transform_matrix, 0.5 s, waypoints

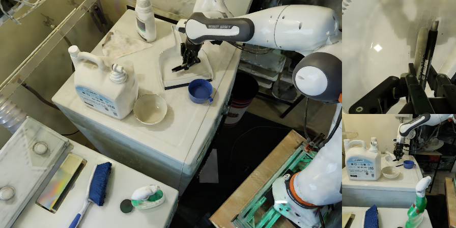R 683 -37 163, 3 26 -97, -97 24 4, 22. Camera 222 453 969, 35 -30 -89, -65 -76 0
matrix: -0.237 -0.971 0.028 0.683 -0.936 0.236 0.260 -0.037 -0.259 0.036 -0.965 0.163; gripper: 0.022

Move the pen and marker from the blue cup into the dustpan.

matrix: -0.231 -0.972 0.050 0.695 -0.939 0.236 0.252 -0.038 -0.257 0.011 -0.966 0.147; gripper: 0.000
